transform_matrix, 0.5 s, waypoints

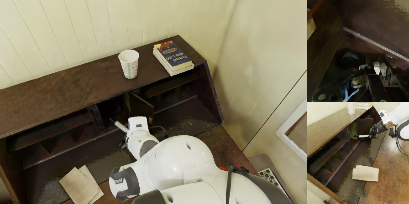R 600 -103 131, 69 0 -72, -34 88 -32, 19. Camera 148 -2 897, 57 -28 -77, -44 -90 0
matrix: -0.635 -0.339 0.694 0.600 -0.469 0.883 0.003 -0.103 -0.614 -0.324 -0.720 0.131; gripper: 0.019

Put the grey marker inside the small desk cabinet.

matrix: -0.697 -0.229 0.680 0.736 -0.154 0.973 0.170 -0.084 -0.700 0.013 -0.714 0.044; gripper: 0.000
